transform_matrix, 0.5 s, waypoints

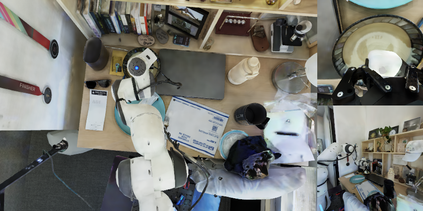R 686 263 57, 24 11 -96, -19 98 7, 72. Camera 392 91 1285, 9 2 -100, 22 -97 0
matrix: -0.952 -0.186 0.244 0.686 -0.162 0.980 0.113 0.263 -0.260 0.068 -0.963 0.057; gripper: 0.072

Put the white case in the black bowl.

matrix: -0.953 -0.181 0.244 0.696 -0.152 0.979 0.133 0.265 -0.263 0.089 -0.961 0.033; gripper: 0.032
